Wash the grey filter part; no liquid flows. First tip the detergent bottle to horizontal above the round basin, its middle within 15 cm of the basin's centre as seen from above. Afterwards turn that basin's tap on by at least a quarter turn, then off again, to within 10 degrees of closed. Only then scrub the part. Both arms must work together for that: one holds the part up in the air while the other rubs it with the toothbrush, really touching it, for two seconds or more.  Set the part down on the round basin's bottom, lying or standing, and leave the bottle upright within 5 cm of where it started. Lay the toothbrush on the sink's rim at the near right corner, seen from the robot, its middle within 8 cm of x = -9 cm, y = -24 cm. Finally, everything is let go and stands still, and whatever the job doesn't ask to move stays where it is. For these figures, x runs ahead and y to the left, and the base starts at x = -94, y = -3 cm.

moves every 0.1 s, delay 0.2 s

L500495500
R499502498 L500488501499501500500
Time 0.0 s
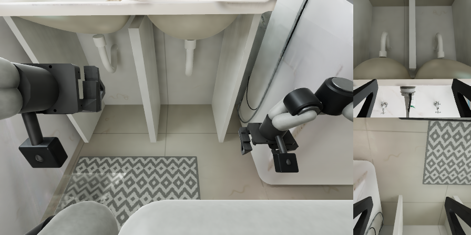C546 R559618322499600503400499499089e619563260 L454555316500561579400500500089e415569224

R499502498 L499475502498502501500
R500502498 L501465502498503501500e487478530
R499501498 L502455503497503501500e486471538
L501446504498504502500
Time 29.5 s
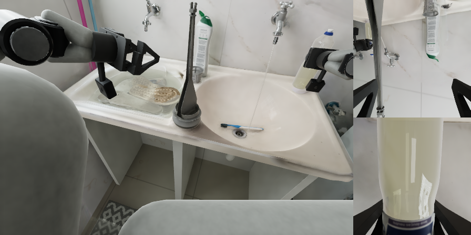C546 R628579406528536589405500530049e610536278 L479550354563542565428501569089e411509250

R501496501
R500497501
R500497501
R500498500
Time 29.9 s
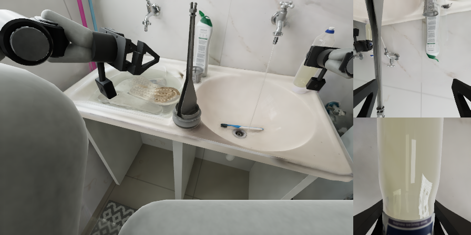C546 R628577406528535589405500530049e610536278 L479550354563542565428501569089e411509250

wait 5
R498500500500500502490e500500500
R492502500501499506490e501502499
R484507500502498512490e502507498
R475514498503496518490e503512496
R468518497504494523490e504516495
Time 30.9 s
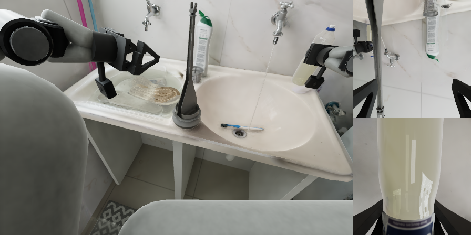C546 R627576407526534590405494530049e611537278 L479550354563542565428501569089e411509250

R465517495505494526490e505518493
R465512493506494529490e505519491
R466508491507495531490e505521489
R469504489508496532490e505522488
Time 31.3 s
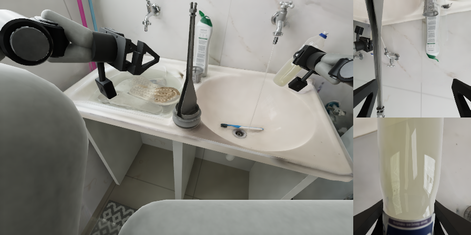C546 R614579407510532594411461523049e612543276 L479550354563542565428501569089e411509250

R471502486509497533490e505522486
R476501483509498533490e505522485
R481500482508499532490e504521483
R487499480508500531490e504519483
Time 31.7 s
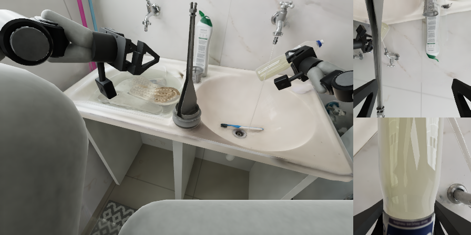C546 R602577403494519598438422512049e614551271 L479550354563542565428501569089e411509250

R490499479507501530490e503518482
R492501479506501527490e503516482
R494503479505502524490e502514483
R496504480504502522490e501512484
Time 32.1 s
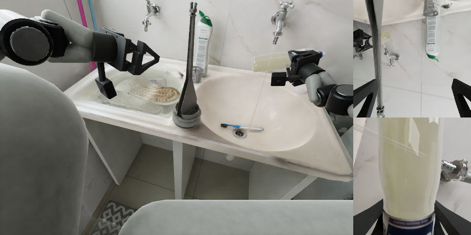C546 R598574396491505599477403502049e616559264 L479550354563542565428501569089e411509250

R497504482503502519490e501510486
R498504485502502515490e501508488
R498503488502501510490e500505491
R498502492502501506490e500503494
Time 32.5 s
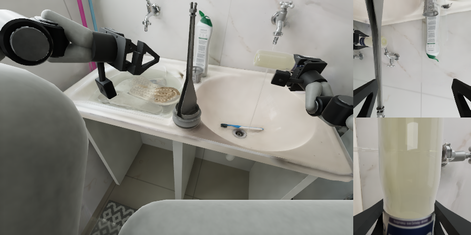C546 R598574389495498600506400498049e617563259 L479550354563542565428501569089e411509250

R498501495502500503490e500501497
R497499497
R497499498
R498499498
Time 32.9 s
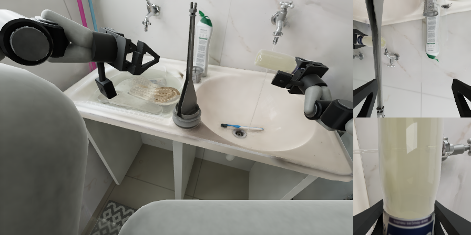C546 R598575387497497600512401497049e617565257 L479550354563542565428501569089e411509250

R498499498
R498500498
R498500499
hold
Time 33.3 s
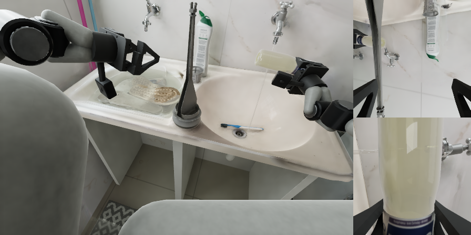C546 R598575387497496600513401496049e617565257 L479550354563542565428501569089e411509250

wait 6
R500499501e500498501
R500498504499499496490e500496503
R501497508499499491490e500494506
R503496513498498487490e499492510
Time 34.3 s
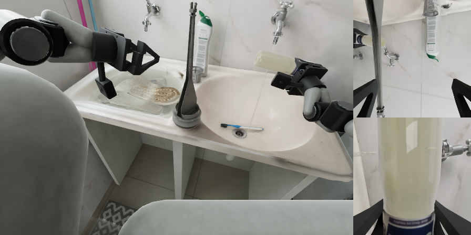C546 R597576387496496600513401496049e617565257 L479550354563542565428501569089e411509250

R502497516497497484490e499490512
R503497518496497480490e499488514
R503498519496497477490e498485516
R506498520495498475490e497483517
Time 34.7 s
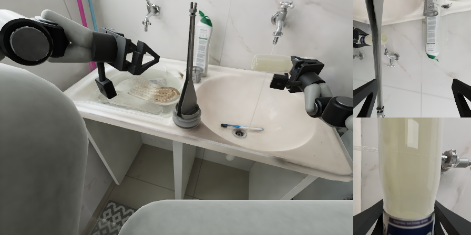C546 R597576391491500600492400500049e616562261 L479550354563542565428501569089e411509250

R509500521493499473490e497481518
R513499521493499470490e496479518
R518500519493500468490e496478517
R523499517492502468490e496477516
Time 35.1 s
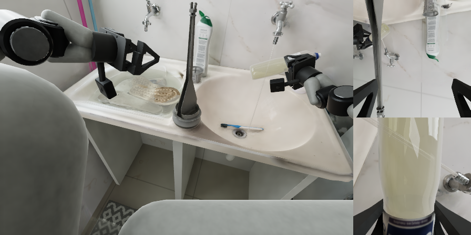C546 R599580398489513598455411507049e615556267 L479550354563542565428501569089e411509250

R528497515492503468490e495476515
R533492513492504467490e495476514
R537488511493506468490e495477512
R539484510495506470490e494477511
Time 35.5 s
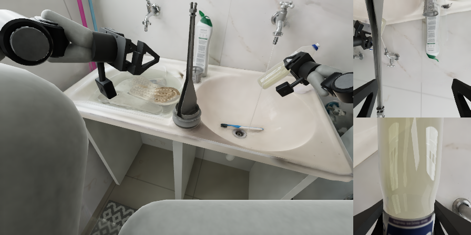C546 R607584404498530595420442516049e614548273 L479550354563542565428501569089e411509250

R538483507495506473490e494479509
R536481505496507476490e495481507
R531479504498506480490e496484505
R524481503499505485490e497488503
